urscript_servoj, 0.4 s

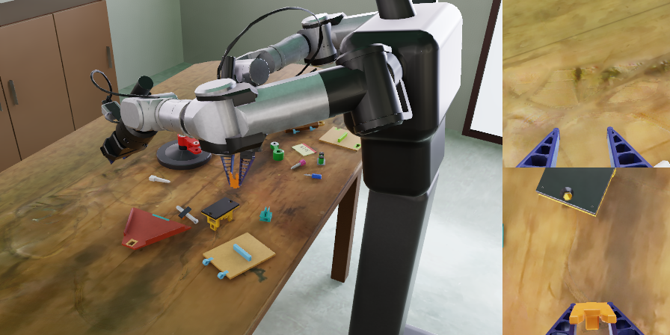R joints -82 -23 72 -76 -93 62 -127, 341 131 52, -15 48 -86, 97 22 -5, 24. L joints -71 55 -67 -62 78 32 81, 643 230 90, 67 -24 -70, -34 -94 0, 37. Camera -241 1130 788, 40 -76 -51, -88 -47 0
servoj([-1.4388, -0.4026, 1.2482, -1.3238, -1.6152, 1.0891, -2.2117]) # right
rq_move(196) # right
servoj([-1.2314, 0.9520, -1.1759, -1.0827, 1.3643, 0.5637, 1.4153]) # left
rq_move(165) # left

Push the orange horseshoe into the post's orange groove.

servoj([-1.4490, -0.4945, 1.2013, -1.3281, -1.7010, 1.1518, -2.0091]) # right
rq_move(255) # right
rq_move(164) # left
